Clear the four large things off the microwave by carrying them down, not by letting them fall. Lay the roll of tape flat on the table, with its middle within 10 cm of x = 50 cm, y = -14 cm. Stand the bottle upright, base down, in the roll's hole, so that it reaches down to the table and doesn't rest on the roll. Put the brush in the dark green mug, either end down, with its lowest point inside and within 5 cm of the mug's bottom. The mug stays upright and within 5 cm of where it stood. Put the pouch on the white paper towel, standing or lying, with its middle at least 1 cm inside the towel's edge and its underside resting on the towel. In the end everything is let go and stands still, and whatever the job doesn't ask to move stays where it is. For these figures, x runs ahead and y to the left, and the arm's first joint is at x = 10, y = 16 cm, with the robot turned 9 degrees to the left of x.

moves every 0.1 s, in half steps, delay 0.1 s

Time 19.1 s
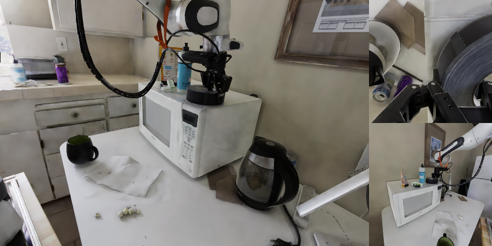C523 R532544416514599510444500583044e422457346

R469432410500508498490
R463444405500508498490
R459456405500508498490
R460462401500508498490
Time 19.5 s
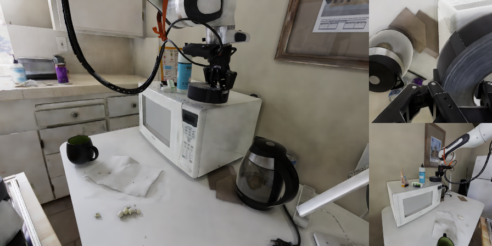C523 R531539404514599509448499585043e418454341

R462462399500508496490
R467462404500508496490
R469462404502508494490
R469462404502508494490
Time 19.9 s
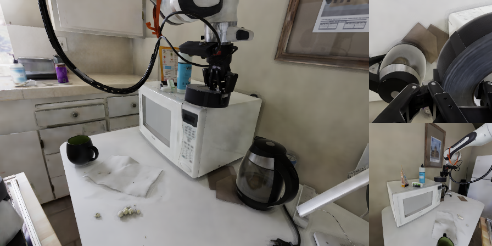C523 R528539390512599508452499588043e413451335

R471462408501506492490
R473466408501508492490
R475470408501508492490
R475474412501508492490
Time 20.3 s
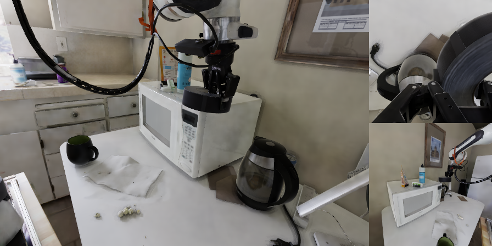C523 R526539376512599507456499590043e408449329

R477482411501508490490
R477488411501508490490
R478492417501508490490
R478500419501510492490
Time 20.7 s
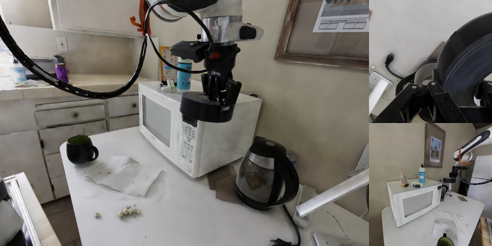C523 R523541360512599506462499592043e403448324

R480506421501510492490
R483508427501508492490
R485518429501508490490
R485526433501508490490
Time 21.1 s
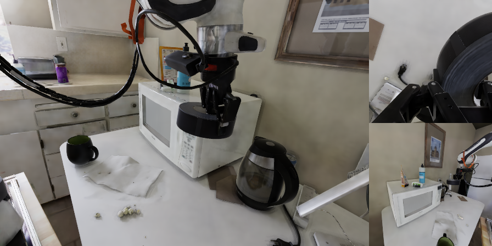C523 R521547349512599505466499594043e401447322

R485528439501508490490
R486534445501508492490
R488540449501508492490
R493540454501508492490
